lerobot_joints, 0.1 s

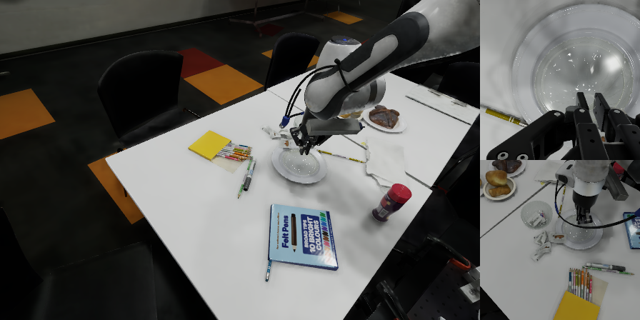R joints 10 34 -13 -115 13 149 18, 596 -26 62, -1 0 -100, 50 87 -1, 15. Camera 256 525 603, 54 -45 -71, -57 -82 9
{"j1.pos": 10.3, "j2.pos": 34.5, "j3.pos": -12.5, "j4.pos": -115.3, "j5.pos": 12.6, "j6.pos": 148.6, "j7.pos": 17.8, "grip.pos": 17}

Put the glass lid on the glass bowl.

{"j1.pos": 11.4, "j2.pos": 29.5, "j3.pos": -13.8, "j4.pos": -117.8, "j5.pos": 11.1, "j6.pos": 146.1, "j7.pos": 18.8, "grip.pos": 0}
